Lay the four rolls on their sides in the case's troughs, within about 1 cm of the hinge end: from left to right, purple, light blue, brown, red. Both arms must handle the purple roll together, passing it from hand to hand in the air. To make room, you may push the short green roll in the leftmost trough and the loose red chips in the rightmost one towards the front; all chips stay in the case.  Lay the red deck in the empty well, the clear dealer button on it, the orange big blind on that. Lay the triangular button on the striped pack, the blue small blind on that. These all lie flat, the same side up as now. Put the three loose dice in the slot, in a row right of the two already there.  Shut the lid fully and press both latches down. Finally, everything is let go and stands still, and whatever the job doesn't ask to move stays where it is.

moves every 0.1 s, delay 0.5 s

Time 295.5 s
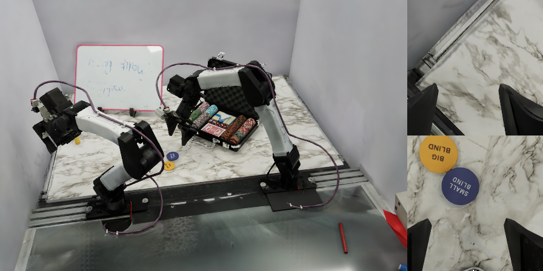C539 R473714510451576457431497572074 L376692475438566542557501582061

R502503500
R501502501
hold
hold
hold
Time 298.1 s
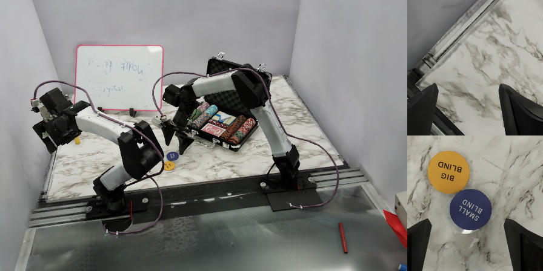C539 R470721504454574451428501569074 L376692475438566542557501582061

R499511498
R499511499
R500510499
R500509499
R501506499
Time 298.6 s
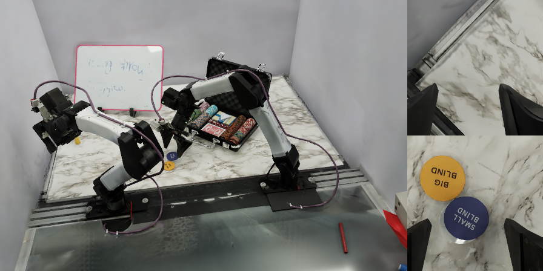C539 R468725503454574451428500569074 L376692475438566542557501582061

R500504499
R500503499
R501503498
R501503498
R501502499
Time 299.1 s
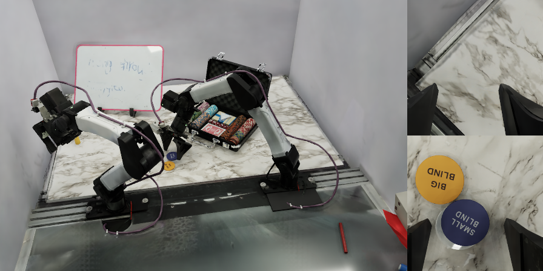C539 R468727503454574451428501569074 L376692475438566542557501582061

hold
hold
hold
R499499501500500500494
R499499501500500500494
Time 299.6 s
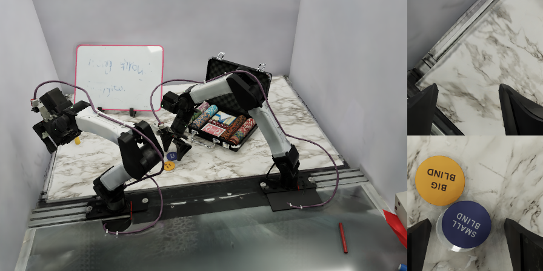C539 R468728503454575452428501570074 L376692475438566542557501582061

R499499501500500500488
R499499501500500500488
R499499501500500500488
R499499501500500500488
R499498501500500501488
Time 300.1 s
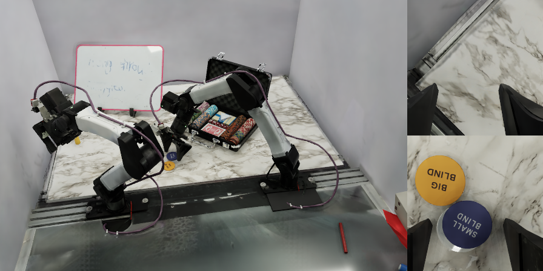C539 R468728503454575452429502570070 L376692475438566542557501582061

R499497501500500501488
R499498501500500501488
R499498501500500501494
R499498501500500501494
R499498501500500501494
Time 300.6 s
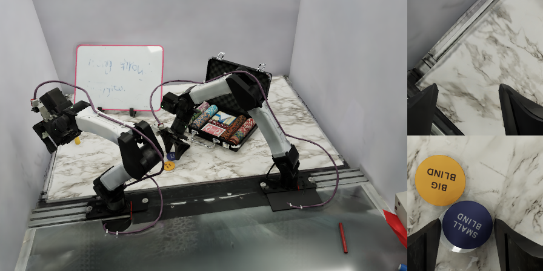C539 R469729503455575452429502570051 L376692475438566542557501582061

R499498500500500501504
R499498500
R500498500
R500492500
R500487501501500502500
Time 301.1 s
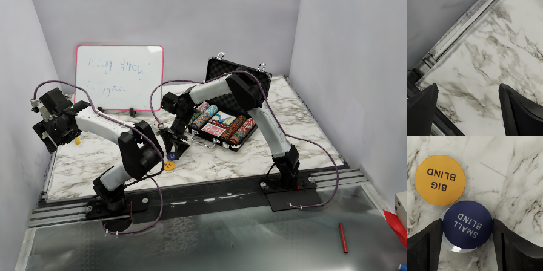C539 R468729503454575452429502570048 L376692475438566542557501582061

R505481503501502502500
R510475505500504501500
R518470512500510501500
R526469518499515500500
R534474527499522499500
R536481533499525498500
R534486536500527499500
R532488537501528499500
R531487538502529500500
R530486539502529500500
R530485540502529501500
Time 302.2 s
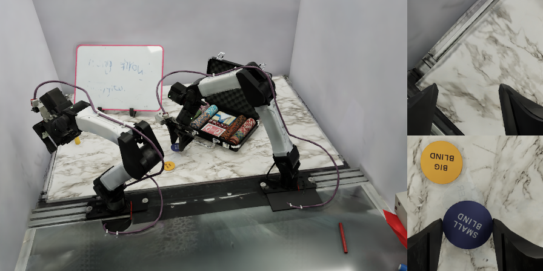C539 R474720508447574458439502579048 L376692475438566542557501582061

R530487540502529500500
R532490540502529500500
R532492539502529500500
R532494539502529500500
R532495540502529500500
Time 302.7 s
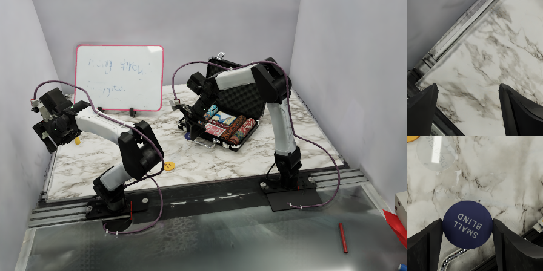C539 R486716522438575477468503595048 L376692475438566542557501582061

R532496540503530500500
R533497540503530500500
R534498540503530500500
R533497541504530501500
R534497542504530501500
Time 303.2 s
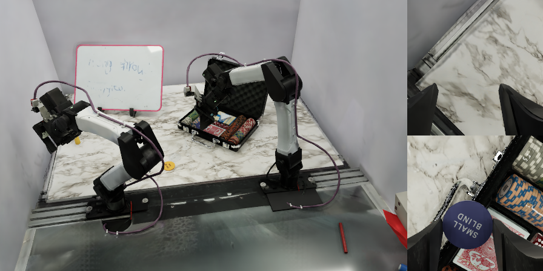C539 R497713536435576498502504600048 L376692475438566542557501582061

R533496540504529500500
R524495531504522500500
R521497527504520500500
R518498525504518500500
R517499525504516500500
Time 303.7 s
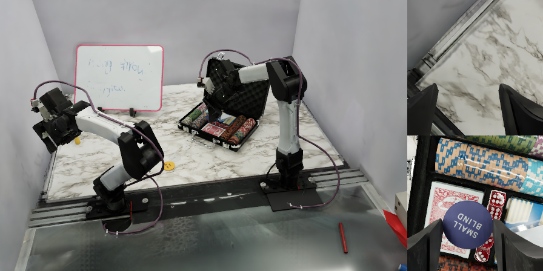C539 R509714550439577520535504593048 L376692475438566542557501582061

R517503523504515500500
R514507520504512500500
R511509517504510500500
R509511513503508500500
R508514508502506499500
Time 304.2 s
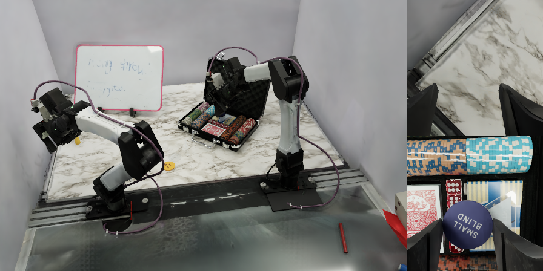C539 R517714559446577534556503582048 L376692475438566542557501582061

R507515506501505499500
R506517505501504499500
R506517505501504499500
R506516505502503499500
R506512505502503499500
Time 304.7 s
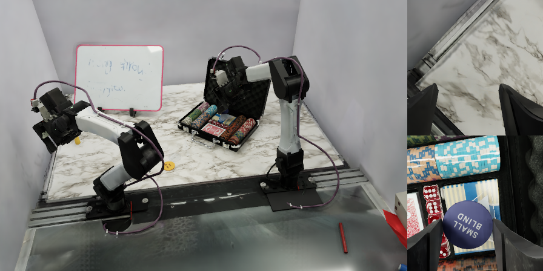C539 R520714564449576541564502576048 L376692475438566542557501582061

R506509505502503499500
R506507506502503499500
R506507505502503499500
R506508505502503499500
R506507504501503499500
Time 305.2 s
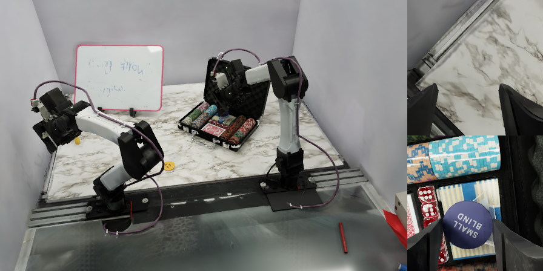C539 R520718564450576541565502576048 L376692475438566542557501582061

R504505503
R502501502
hold
hold
hold
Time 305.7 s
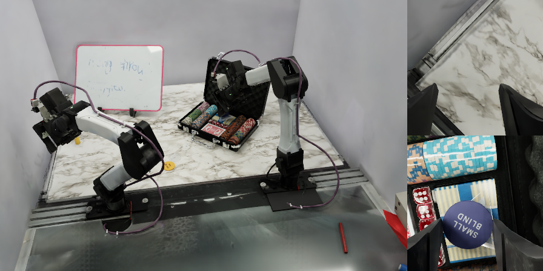C539 R520719565450576543566501575048 L376692475438566542557501582061

hold
R500499499500500500516
R500499499500500500516
R500499499500499500513
hold
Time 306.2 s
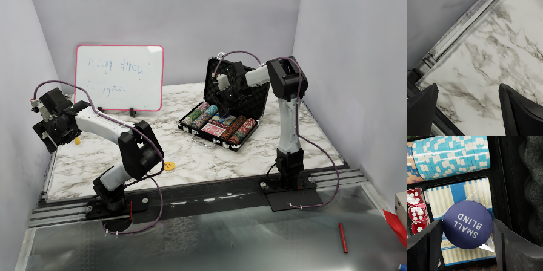C539 R521720566452576544568500574048 L376692475438566542557501582061

hold
hold
hold
hold
R499492500502500500500
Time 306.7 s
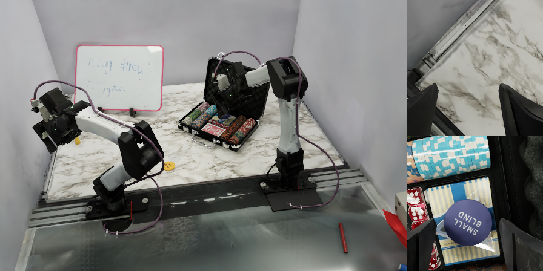C539 R521720566452576544568500574063 L376692475438566542557501582061

R499485500503500501500
R494479495505502502500
R490473490506504503500
R482474480506508503500
R472478473506510502500
R472485475504510502500
R474491475503513502500
R477494476502516502500
R476496472502518501500
R479494478502514502500
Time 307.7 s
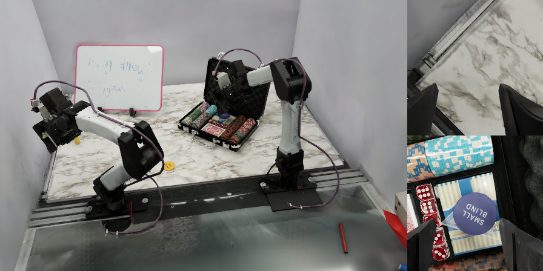C539 R520715562452574548570499571063 L376692475438566542557501582061

R479493479502516502500
R481494478502518502500
R478495473502519501500
R481496475501515501500
R483498475501516500500
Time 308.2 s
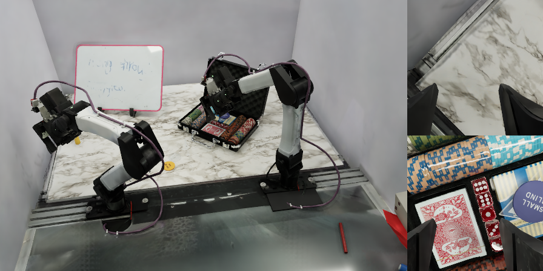C539 R509715548458574552576498565063 L376692475438566542557501582061

R484498477501518500500
R479499473501519499500
R479499477501515499500
R481500478501516499500
R484500478501518498500
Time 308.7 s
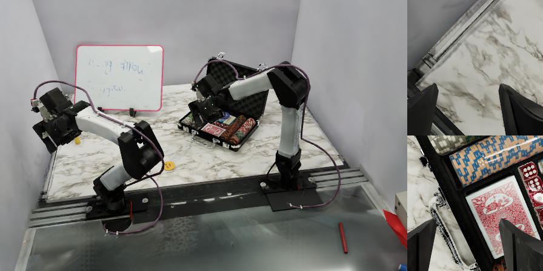C539 R499715537463573557584499555063 L376692475438566542557501582061

R480500472501519498500
R483500475501515498500
R486501475501516498500
R488502476502518497500
R483501474502519497500
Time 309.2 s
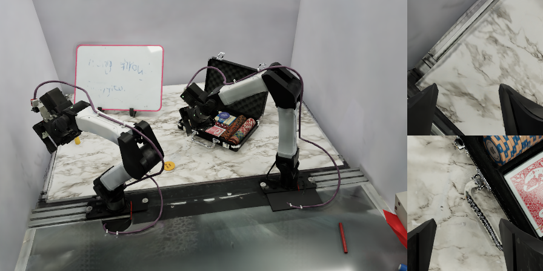C539 R491715527472574561591500542063 L376692475438566542557501582061

R486501475503515497500
R492501478503514496500
R499500485503513495500
R497498487504512496500
R498499487504510496500
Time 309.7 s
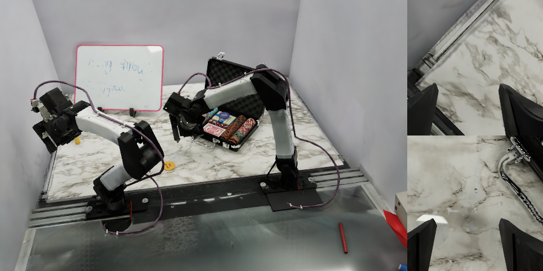C539 R481716515480575563596501529063 L376692475438566542557501582061

R500499489504508495500
R501499492504507495500
R501498494505506495500
R502498494505505495500
R502498494505505495500
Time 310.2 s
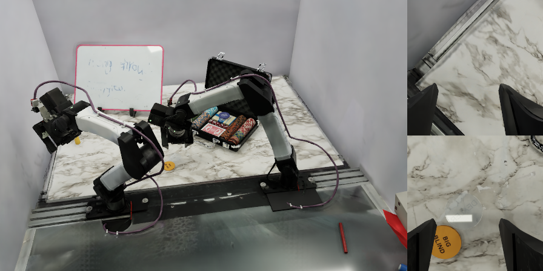C539 R474717506488576563599502517063 L376692475438566542557501582061

R501498494505504495500
R503498496505504495500
R505498499506502495500
R506497501506502495500
R506497502506501496500
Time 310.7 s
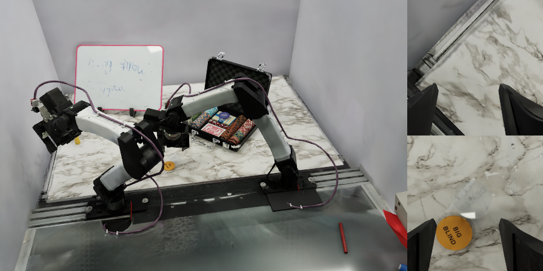C539 R472718502492577563599502510063 L376692475438566542557501582061

R505497502506501496500
R505497502506500496500
R504497501505500496500
R503498501504500497500
R502498502
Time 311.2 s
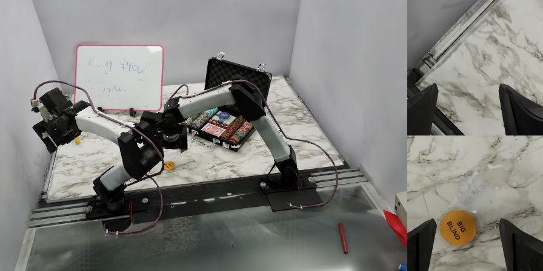C539 R471718501494578563600501507063 L376692475438566542557501582061

R501499502
hold
hold
hold
hold
